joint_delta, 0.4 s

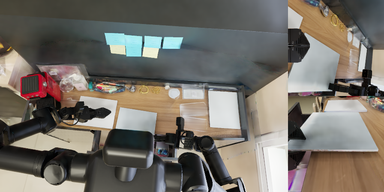R joints 31 -43 -2 -121 -108 60 -15, 190 -95 9, 6 80 -59, -4 -59 -80, 22. L joints 65 94 18 -116 47 -19 -23, 308 166 90, 27 -83 -49, -95 -31 0, 0. Camera 19 -48 1214, 34 1 -94, 8 -100 2

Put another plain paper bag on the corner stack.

R515497471517527521616478
